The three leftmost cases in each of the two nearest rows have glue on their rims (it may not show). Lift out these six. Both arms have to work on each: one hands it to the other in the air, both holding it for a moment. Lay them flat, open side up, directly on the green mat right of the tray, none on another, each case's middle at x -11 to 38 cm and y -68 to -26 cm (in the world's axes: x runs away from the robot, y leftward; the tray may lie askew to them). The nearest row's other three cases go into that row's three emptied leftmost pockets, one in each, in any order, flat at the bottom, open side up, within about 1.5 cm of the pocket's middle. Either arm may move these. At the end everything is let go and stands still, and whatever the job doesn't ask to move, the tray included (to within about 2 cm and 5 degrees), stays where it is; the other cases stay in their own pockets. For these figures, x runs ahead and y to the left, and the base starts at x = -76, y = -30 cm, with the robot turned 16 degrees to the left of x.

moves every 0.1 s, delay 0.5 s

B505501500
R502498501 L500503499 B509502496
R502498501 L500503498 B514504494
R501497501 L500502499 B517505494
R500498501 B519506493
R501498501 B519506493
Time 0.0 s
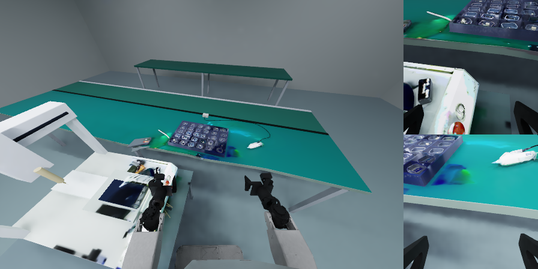C544 R571655328496537593600504502090e568644169 L448653325497536593600503502089e457643167 E500544

B519506493
B519506493
B519506493
B519506493
B519506493
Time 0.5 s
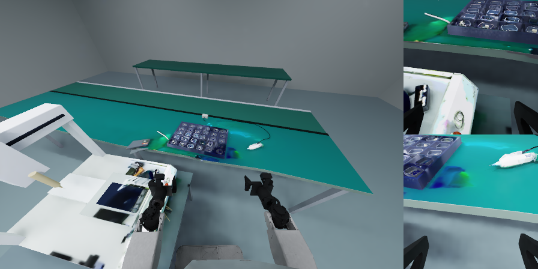C544 R574655325498537593600504501090e568644166 L450653325498536593600503501089e458643166 E500544

B519506493
B518506493
B518506492
B518506492
B519506493
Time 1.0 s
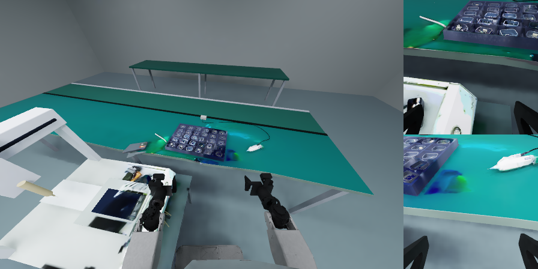C546 R574658329497537593600504502090e570647170 L450656327497536593600503502089e459646168 E500544

B519506493
B519506493
B519506493
B519506493
B519506493
